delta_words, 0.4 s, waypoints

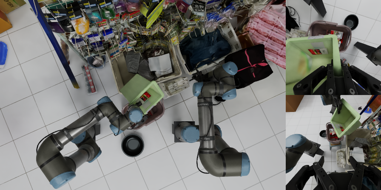R 326 1402 180, -48 85 -22, -39 2 92, 88. L -67 1492 50, -10 98 15, -76 2 -65, 23. Camera 2106, 0 100 9, 100 0 0

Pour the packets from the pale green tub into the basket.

R right 0 L left 6 up 5 away 4 tipnear 5 tipright 5 close 23
